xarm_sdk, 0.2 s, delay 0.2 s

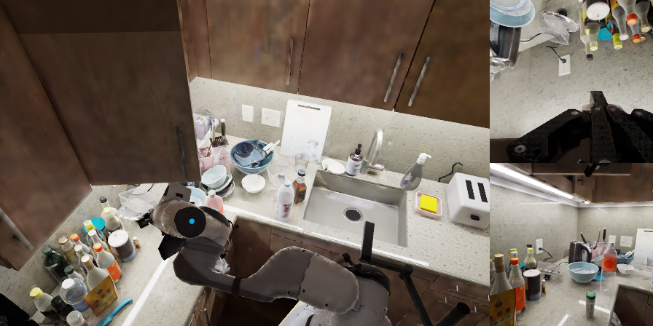R 537 181 553, 77 -8 -64, 12 99 3, 0. Camera -111 442 1356, 51 -53 -68, -72 -69 0
arm.set_servo_cartesian([536.9, 181.3, 553.5, 177.5, 50.3, 171.1])
arm.set_gripper_position(0)

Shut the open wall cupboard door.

arm.set_servo_cartesian([591.2, 147.4, 625.0, 180.5, 58.2, 171.7])
arm.set_gripper_position(2)
